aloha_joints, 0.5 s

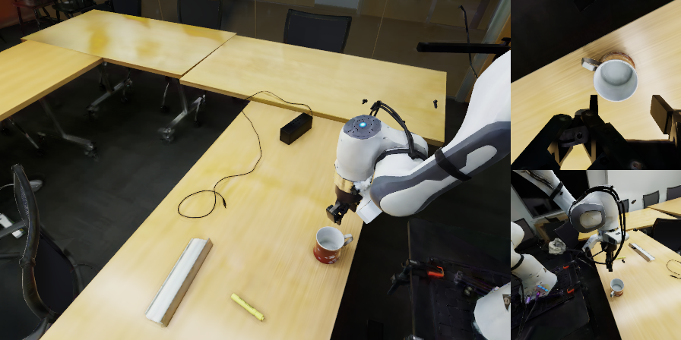R joints -15 3 -4 -148 -18 148 31, 410 -161 264, -7 -14 -99, 58 80 -16, 57. Camera 488 425 976, 21 -68 -70, -96 -28 -2
[-0.257, 0.059, -0.075, -2.576, -0.316, 2.585, 0.537, 0.65]

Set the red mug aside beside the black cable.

[-0.251, 0.318, -0.061, -2.452, -0.276, 2.699, 0.673, 0.63]
